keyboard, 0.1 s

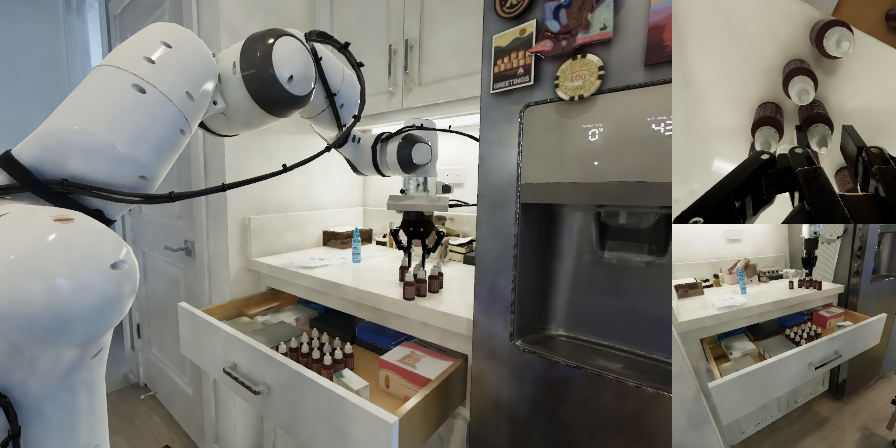R 204 203 873, 2 100 6, -94 0 34, 29. Camera 278, 0 12 99, 100 0 0

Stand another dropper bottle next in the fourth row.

> f2 x1
